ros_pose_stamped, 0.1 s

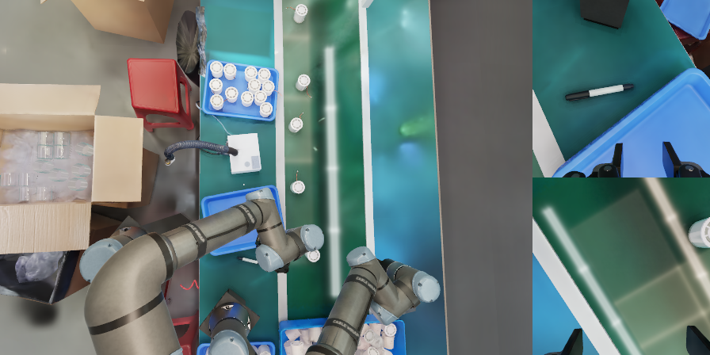R 506 -529 216, 0 0 -100, -17 99 0, 87. L 293 -153 206, -42 14 -90, -20 95 24, 37. Camera 377 51 1242, 12 -5 -99, 62 -78 12
right_pose: {position: {x: 0.5064, y: -0.5287, z: 0.2159}, orientation: {x: 0.083, y: -0.997, z: -0.001, w: 0.000}}
right_gripper: {position: 0.0873}
left_pose: {position: {x: 0.2929, y: -0.1531, z: 0.2057}, orientation: {x: 0.122, y: -0.967, z: -0.099, w: 0.203}}
left_gripper: {position: 0.0366}

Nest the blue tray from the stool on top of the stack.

right_pose: {position: {x: 0.5064, y: -0.5286, z: 0.2159}, orientation: {x: 0.083, y: -0.997, z: -0.001, w: 0.000}}
right_gripper: {position: 0.0872}
left_pose: {position: {x: 0.1751, y: -0.1174, z: 0.2292}, orientation: {x: -0.074, y: -0.975, z: -0.080, w: 0.191}}
left_gripper: {position: 0.0363}
